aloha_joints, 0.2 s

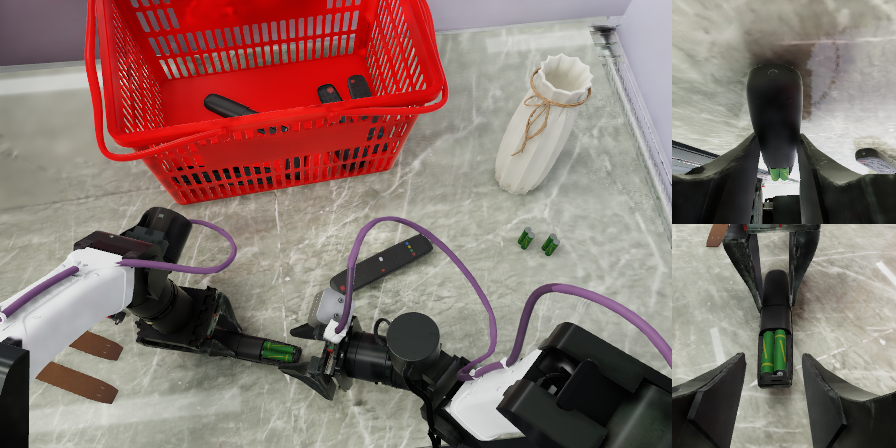R joints 48 110 30 67 -26 -3, 230 59 63, 26 94 -20, 96 -28 -5, 46. L joints -16 101 56 -46 15 -91, 253 151 30, -7 -25 -97, 97 -25 -1, 32. Camera 14 0 870, 44 0 -90, -1 -100 0
[-0.273, 1.764, 0.983, -0.800, 0.262, -1.597, 0.35, 0.841, 1.917, 0.518, 1.177, -0.449, -0.045, 0.50]

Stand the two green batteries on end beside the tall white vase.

[-0.273, 1.764, 0.983, -0.800, 0.262, -1.597, 0.00, 0.858, 1.964, 0.554, 1.254, -0.449, -0.055, 0.50]
